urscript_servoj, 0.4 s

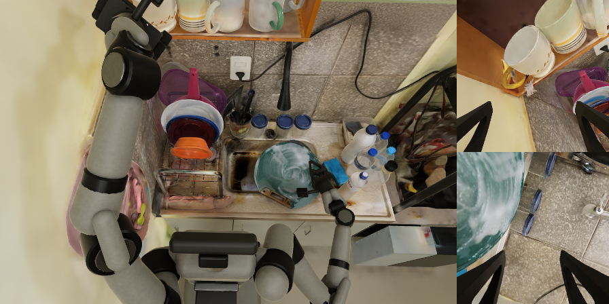R joints 43 46 50 -126 -50 -36 -9, 399 -370 164, 92 28 -26, 16 34 93, 60. L joints -154 29 -92 -48 70 62 -44, 403 168 822, 89 7 -45, -25 -76 -60, 89. Camera -105 -28 1190, 48 1 -88, 3 -100 1
servoj([0.7564, 0.8078, 0.8748, -2.1917, -0.8648, -0.6327, -0.1554]) # right
rq_move(84) # right
servoj([-2.6916, 0.5078, -1.6004, -0.8315, 1.2289, 1.0863, -0.7613]) # left
rq_move(2) # left

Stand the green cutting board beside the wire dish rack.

servoj([0.7926, 0.8352, 0.9318, -2.0105, -0.8139, -0.8305, -0.1211]) # right
rq_move(82) # right
